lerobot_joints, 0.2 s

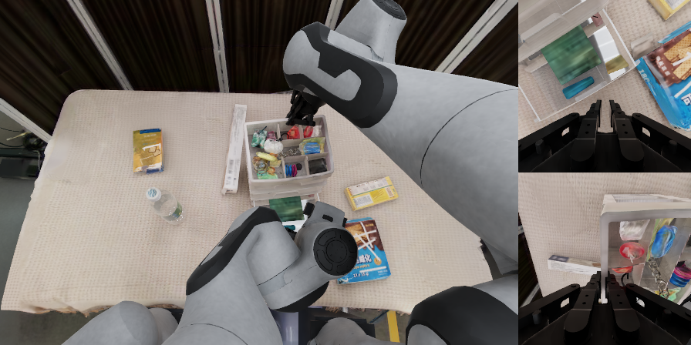R joints 10 6 0 -120 25 125 31, 543 -84 239, -4 34 -94, -99 -17 -2, 5. L joints 45 -13 -107 -150 -10 159 -79, 257 -134 99, 18 -1 -98, -34 -94 -5, 12. Camera 146 -14 849, 37 1 -93, 5 -100 1
{"right_j1.pos": 10.3, "right_j2.pos": 5.8, "right_j3.pos": 0.0, "right_j4.pos": -120.3, "right_j5.pos": 24.9, "right_j6.pos": 124.7, "right_j7.pos": 30.8, "right_grip.pos": 6, "left_j1.pos": 44.7, "left_j2.pos": -13.1, "left_j3.pos": -106.7, "left_j4.pos": -149.8, "left_j5.pos": -9.9, "left_j6.pos": 158.8, "left_j7.pos": -78.7, "left_grip.pos": 14}

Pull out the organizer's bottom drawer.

{"right_j1.pos": 10.4, "right_j2.pos": 5.9, "right_j3.pos": 0.0, "right_j4.pos": -121.5, "right_j5.pos": 24.7, "right_j6.pos": 125.2, "right_j7.pos": 31.4, "right_grip.pos": 0, "left_j1.pos": 49.7, "left_j2.pos": -7.8, "left_j3.pos": -108.5, "left_j4.pos": -146.7, "left_j5.pos": -7.4, "left_j6.pos": 153.7, "left_j7.pos": -64.4, "left_grip.pos": 9}
